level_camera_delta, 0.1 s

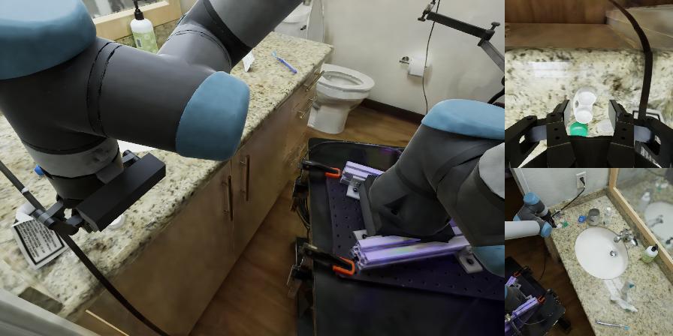R -217 329 217, -25 96 13, -50 -1 -87, 46. Camera 372, 3 72 69, 100 -4 0

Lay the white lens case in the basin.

R500515503500500499501
